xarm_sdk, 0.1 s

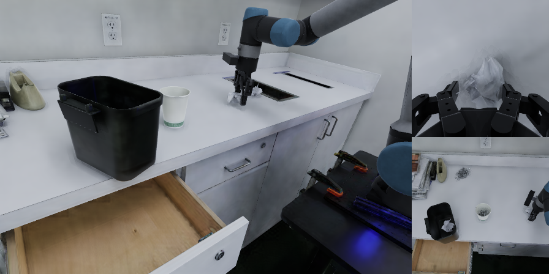R 558 73 35, -1 1 -100, 87 -49 -1, 59. Camera 30 754 329, 62 -61 -49, -66 -75 11
arm.set_servo_cartesian([557.9, 72.6, 35.3, -179.4, -0.1, 60.9])
arm.set_gripper_position(594)

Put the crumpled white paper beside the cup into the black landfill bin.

arm.set_servo_cartesian([554.0, 102.1, 76.6, -179.8, 0.0, 63.9])
arm.set_gripper_position(195)
